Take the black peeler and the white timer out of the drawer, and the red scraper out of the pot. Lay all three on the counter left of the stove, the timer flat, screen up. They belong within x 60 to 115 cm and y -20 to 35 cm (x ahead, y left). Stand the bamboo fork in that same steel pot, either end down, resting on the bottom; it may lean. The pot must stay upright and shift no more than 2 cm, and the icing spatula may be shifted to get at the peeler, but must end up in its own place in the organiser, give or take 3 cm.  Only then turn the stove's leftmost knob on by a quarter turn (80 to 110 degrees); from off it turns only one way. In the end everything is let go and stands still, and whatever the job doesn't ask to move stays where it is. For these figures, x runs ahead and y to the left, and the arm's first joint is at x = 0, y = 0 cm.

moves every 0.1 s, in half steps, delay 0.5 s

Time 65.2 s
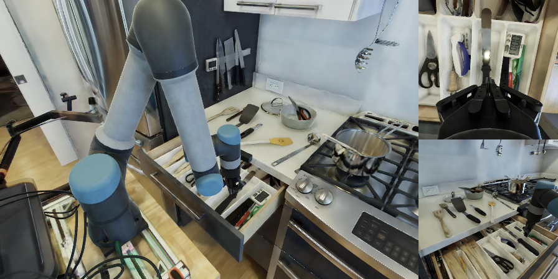C535 R517678408507600507577499436001

R550512516505454478499
R553512515505452474499
R553510515506450472499
R553510513504448471499
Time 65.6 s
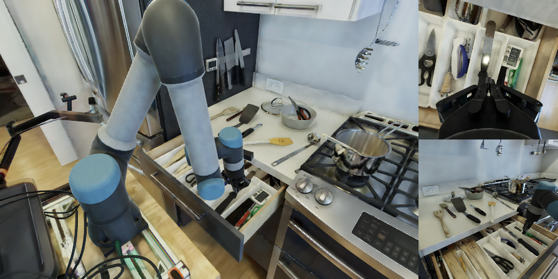C535 R523679410512598513587496451001

R550508511500448470499
R548506510499448467499
R546506509497448466499
R542506508496450465499
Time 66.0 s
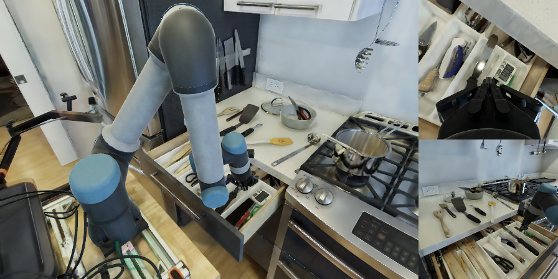C535 R533681414523594524597481482001

R539506506496454465499
R533504506495458467499
R529504504494462469499
R525504502492466473499
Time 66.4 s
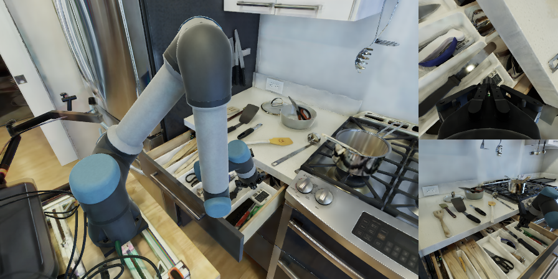C535 R541681415532589532592463511001

R522504501493472475499
R515504500494478480499
R511504500496484485499
R506504501497490492499
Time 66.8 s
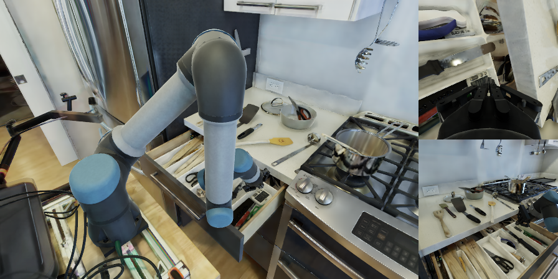C535 R548681416540582540575445537001

R502504501
R498506499
R498506499
R498506499
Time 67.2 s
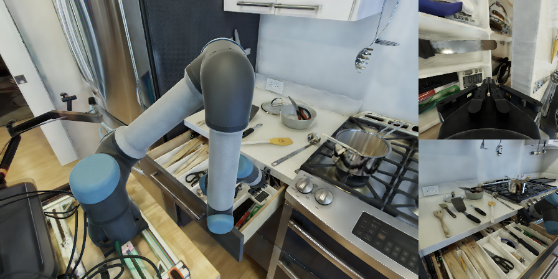C535 R552681417545577544558437551001

hold
hold
hold
hold
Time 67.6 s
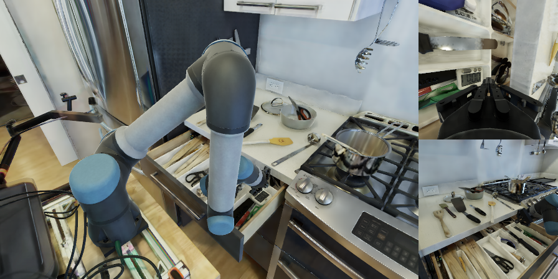C535 R553681417546577545555436553001

hold
R503508503
R505516504
R505520504
R505518504
R504516506
R504516506
R502514505
